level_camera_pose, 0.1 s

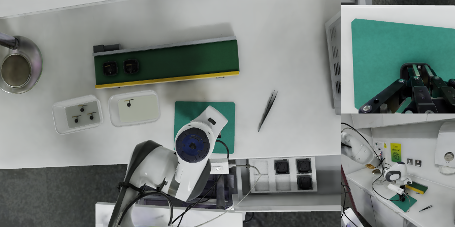R -53 889 -74, -1 100 -1, -100 -1 -8, 12. Camera 917, -17 99 -1, 99 17 0
R487722232499600499400499492012

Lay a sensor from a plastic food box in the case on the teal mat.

R487723233500600499400500494000
